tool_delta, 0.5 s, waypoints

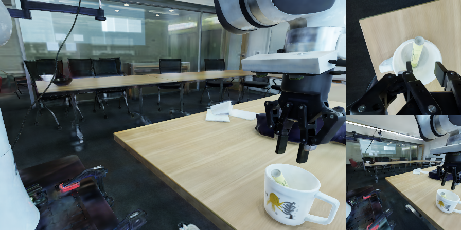R 228 181 351, -6 99 -9, -42 6 91, 40. Camera 322, 0 29 96, 100 -1 0

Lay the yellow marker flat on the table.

R498494496493502507501
